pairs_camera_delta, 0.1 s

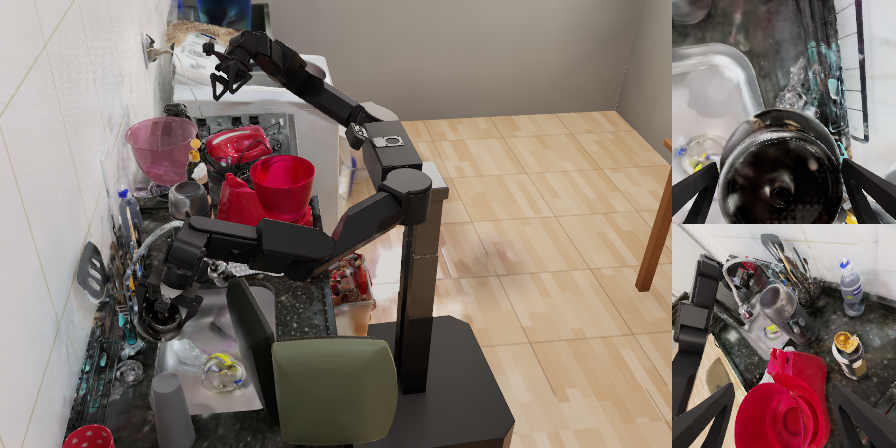R -305 -358 1937, -25 90 -36, -68 10 73, 74. L -376 199 1528, -39 84 39, -92 -38 -12, 91. Base. Camera 1317, 0 -83 -56

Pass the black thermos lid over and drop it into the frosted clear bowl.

R: position x=+17 y=-6 z=-8 rotation rx=-4.6 ry=-4.8 rz=-0.8 grip=+1 | L: position x=+3 y=-16 z=-18 rotation rx=-1.4 ry=+2.6 rz=+2.9 grip=-21 | base forward=+0 left=+0 turn_left=-0.1
